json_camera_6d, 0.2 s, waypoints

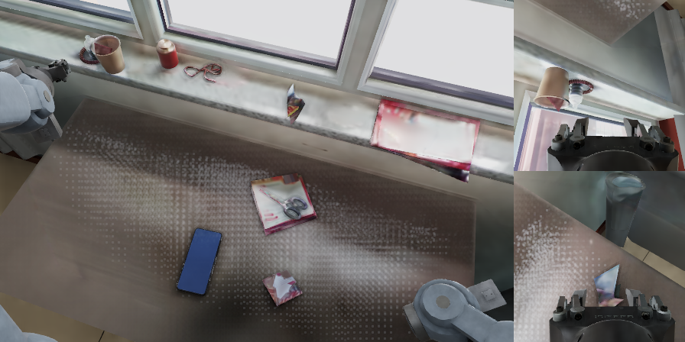R 415 312 820, 40 32 86, 31 83 -45, 56. L -465 -237 821, -29 -45 84, -94 30 -17, 50. Camera 916, 0 -49 -87
{"right": {"position": [0.415, 0.312, 0.820], "rotation": [0.860, -0.452, -0.236, 0.313, 0.834, -0.454], "gripper": 0.056}, "left": {"position": [-0.465, -0.237, 0.821], "rotation": [0.174, 0.840, 0.514, -0.940, 0.297, -0.168], "gripper": 0.050}}

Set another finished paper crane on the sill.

{"right": {"position": [0.427, 0.321, 0.838], "rotation": [0.858, -0.459, -0.230, 0.321, 0.829, -0.458], "gripper": 0.056}, "left": {"position": [-0.464, -0.238, 0.821], "rotation": [0.173, 0.840, 0.514, -0.940, 0.296, -0.169], "gripper": 0.049}}
